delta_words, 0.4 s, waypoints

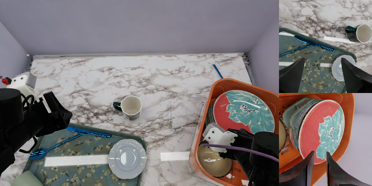R 303 548 139, 1 63 78, 32 -74 60, 22. L -242 504 182, 7 68 73, 95 -27 17, 70. Camera 772, 0 89 45, 100 0 0

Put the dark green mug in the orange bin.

R left 51 down 13 away 2 tipnear 9 cw 4 tipleft 8 open 9 L left 22 down 16 near 17 tipnear 2 cw 2 open 1
